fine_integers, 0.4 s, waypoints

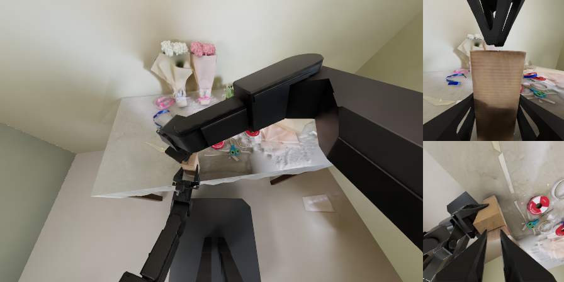R 398 117 208, 1 0 -100, 84 -54 1, 23. L 386 118 118, 98 -14 14, -14 -99 0, 57. Base. Camera 218 25 630, 50 0 -86, 0 -100 0
39845,11704,20772,27513,15013,121,2279,38579,11842,11784,19869,-1481,22879,5746,0,0,0

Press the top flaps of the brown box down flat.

40182,10038,25520,27121,16536,893,2418,38640,11844,11931,19869,-1481,22879,5474,0,0,6
